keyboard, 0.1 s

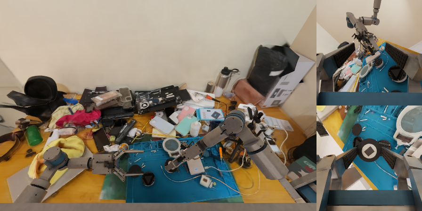R 60 659 302, -54 84 0, 65 42 63, 65. L -71 587 282, 100 -1 1, 1 63 -77, 81. Base. Camera 766, 0 67 74, 100 1 0

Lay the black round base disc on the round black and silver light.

R> d2 f5 w1 l4 x5 L> a6
